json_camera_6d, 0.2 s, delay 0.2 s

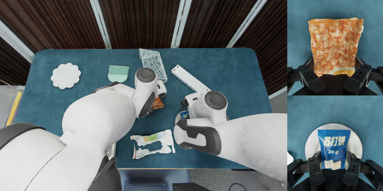R 231 133 821, 1 36 93, 95 -30 10, 54. L 14 51 877, 2 38 93, 35 86 -36, 80. Camera 849, -1 -36 -93
{"right": {"position": [0.231, 0.133, 0.821], "rotation": [-0.317, -0.883, 0.348, 0.948, -0.300, 0.102], "gripper": 0.054}, "left": {"position": [0.014, 0.051, 0.877], "rotation": [0.936, -0.331, 0.119, 0.352, 0.865, -0.358], "gripper": 0.080}}

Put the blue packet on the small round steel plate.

{"right": {"position": [0.232, 0.135, 0.827], "rotation": [-0.316, -0.881, 0.353, 0.949, -0.300, 0.101], "gripper": 0.054}, "left": {"position": [0.018, 0.044, 0.881], "rotation": [0.928, -0.350, 0.130, 0.373, 0.860, -0.348], "gripper": 0.041}}
